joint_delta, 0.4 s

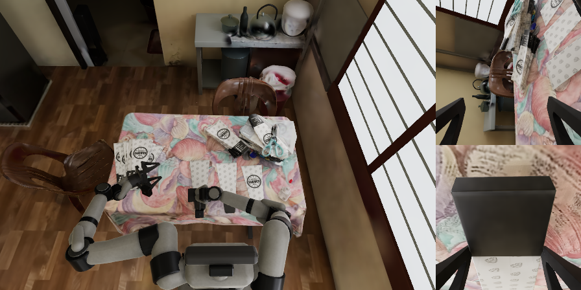R joints -30 17 -67 -97 -83 -20 -74, 398 83 31, 34 2 -94, -2 100 1, 69. L joints 7 88 -1 -106 -12 -56 3, 425 265 257, 51 -84 -21, -37 1 -93, 79. Camera -117 24 1318, 54 -3 -84, -1 -100 2

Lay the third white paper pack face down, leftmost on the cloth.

R512488495528474501516515 L520497528501515494478501
